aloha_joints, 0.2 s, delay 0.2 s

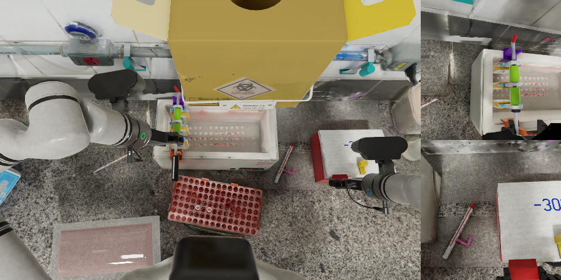R joints -65 -23 -62 -121 -38 -18 178, 250 -360 112, 19 0 -98, 3 -100 0, 44. L joints -72 -53 114 100 73 87 -247, 328 103 233, 17 -30 -94, 0 -95 30, 39. Camera 149 5 845, 29 0 -96, 1 -100 0
[-1.248, -0.919, 1.993, 1.749, 1.280, 1.510, -4.315, 0.63, -1.142, -0.405, -1.074, -2.110, -0.657, -0.316, 3.105, 0.71]

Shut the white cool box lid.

[-1.248, -0.919, 1.993, 1.749, 1.280, 1.510, -4.315, 0.64, -1.315, -0.511, -0.982, -2.086, -0.619, -0.226, 3.083, 0.68]
